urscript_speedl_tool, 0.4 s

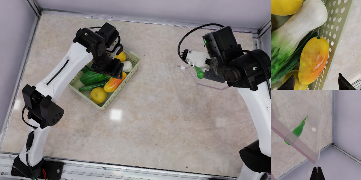R 268 622 312, 17 83 53, 22 -56 80, 1. L -79 800 336, 27 96 -10, 88 -29 -38, 66. Camera 920, 1 95 32, 100 -1 0

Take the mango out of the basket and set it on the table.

speedl(in_tool([0.000, 0.000, 0.000, 0.00, 0.00, 0.00]), a=5) # right
rq_move(255) # right
speedl(in_tool([-0.001, 0.001, 0.000, 0.00, 0.00, 0.01]), a=5) # left
rq_move(77) # left
